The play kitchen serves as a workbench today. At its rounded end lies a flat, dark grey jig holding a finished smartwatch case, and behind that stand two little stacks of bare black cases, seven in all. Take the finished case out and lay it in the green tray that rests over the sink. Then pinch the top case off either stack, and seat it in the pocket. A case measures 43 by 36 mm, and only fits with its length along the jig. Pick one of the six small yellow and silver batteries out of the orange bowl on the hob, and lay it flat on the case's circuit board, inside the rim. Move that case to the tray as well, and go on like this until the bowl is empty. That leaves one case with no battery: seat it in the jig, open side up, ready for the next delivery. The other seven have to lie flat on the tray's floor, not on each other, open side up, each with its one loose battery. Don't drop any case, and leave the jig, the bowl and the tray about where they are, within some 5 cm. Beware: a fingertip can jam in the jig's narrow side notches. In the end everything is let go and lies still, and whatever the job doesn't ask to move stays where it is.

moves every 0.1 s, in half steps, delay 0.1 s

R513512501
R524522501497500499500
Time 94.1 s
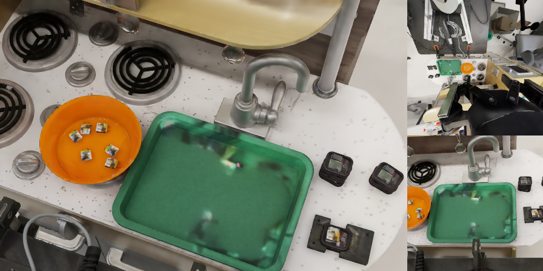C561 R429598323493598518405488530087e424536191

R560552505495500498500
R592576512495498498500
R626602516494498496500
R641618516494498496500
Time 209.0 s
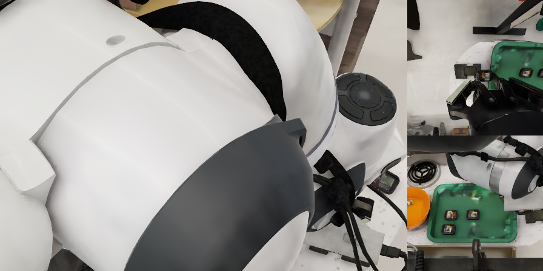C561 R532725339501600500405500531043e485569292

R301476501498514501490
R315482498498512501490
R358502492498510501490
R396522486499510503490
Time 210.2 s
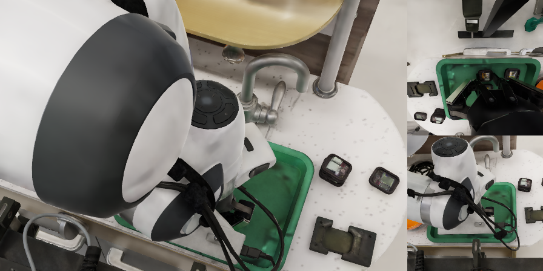C561 R503734340501600499406501534043e473570301

R487498499501508502490
R487498499501506502490
R489498498501506502490
R489498498501506502490
R487498499501506502490
R487498499501506502490
R489498498501506502490
R489498498
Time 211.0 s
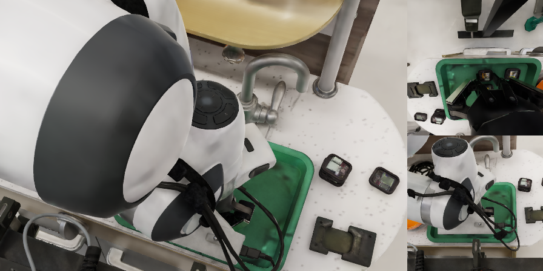C561 R503734340501600499406501535043e474570301

R489498498
R493496498501504502515
R498496501501504502515
R496490495501502502515
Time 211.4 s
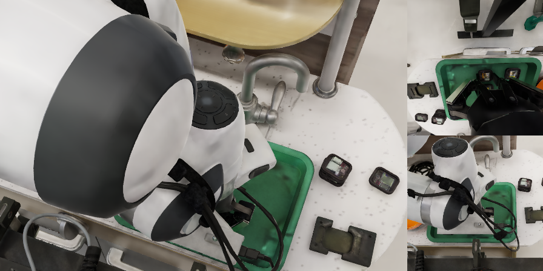C561 R503734340501600500407501536050e474570301

R494484490501502502507
R494474490
R493462488
R499450492
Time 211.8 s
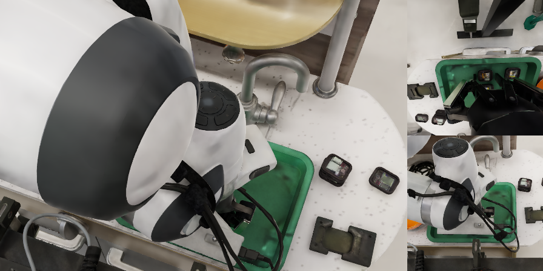C561 R503734340501600500407501536057e474569300

R505438492
R546434502
R582436507
R625448514495500504500
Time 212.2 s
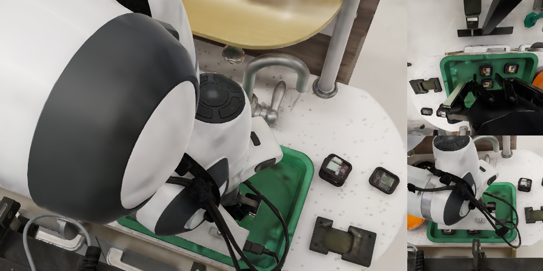C561 R507729343501600502408500538057e475567298

R659462523495500504500
R676474529
R683488535494498502500
R684500539494498500500
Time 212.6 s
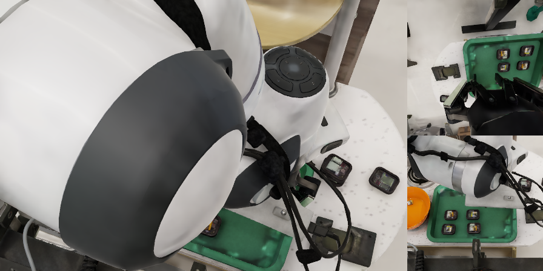C561 R531722347500600502409499542057e482569294

R683508541494496500500
R677512543494496500500
R677514543494494500500
R656522539493494498500
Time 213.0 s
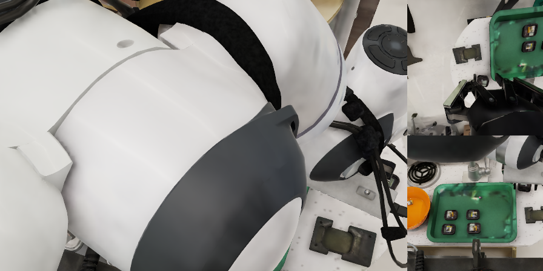C561 R559722354499600503411498545057e492582293

R639530532493492498500
R597540523493492498500
R565544514493492498500
R537534507492492497500
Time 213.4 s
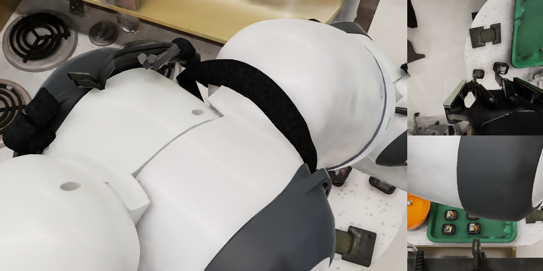C561 R571726358499600503411498545057e496595292

R522520502492490497500
R516504498493492498500
R513494495491492499500
R512490491491492499500
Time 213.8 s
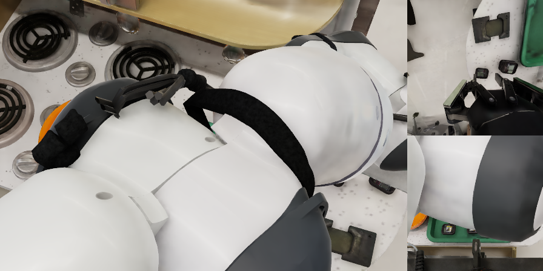C561 R573730359499600504411498545057e497602292

R511492489491492499500
R508494488493494498500
R505498492495496498500
R503502490
